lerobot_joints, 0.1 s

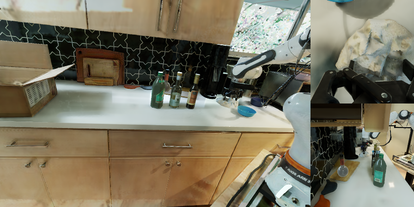R joints 104 -40 -142 -98 -30 131 17, 493 -462 26, 2 -2 -100, 68 73 -1, 88. Camera 51 663 445, 69 -57 -44, -59 -80 10
{"j1.pos": 104.4, "j2.pos": -39.7, "j3.pos": -142.4, "j4.pos": -98.4, "j5.pos": -29.6, "j6.pos": 131.5, "j7.pos": 16.6, "grip.pos": 99}

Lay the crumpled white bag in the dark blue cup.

{"j1.pos": 103.7, "j2.pos": -39.2, "j3.pos": -142.1, "j4.pos": -100.2, "j5.pos": -29.6, "j6.pos": 134.1, "j7.pos": 16.7, "grip.pos": 77}
